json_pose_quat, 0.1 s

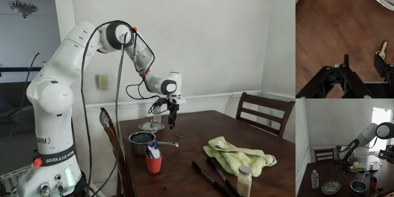R 649 -40 92, -3 4 -100, 91 42 -1, 48. Camera -137 -623 498, 68 70 -22, 71 -71 -3
{"arm": {"position": [0.649, -0.040, 0.092], "rotation": [0.021, -0.539, -0.842, -0.008], "gripper": 0.048}}

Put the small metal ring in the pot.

{"arm": {"position": [0.683, -0.040, 0.073], "rotation": [0.013, -0.568, -0.823, -0.002], "gripper": 0.049}}
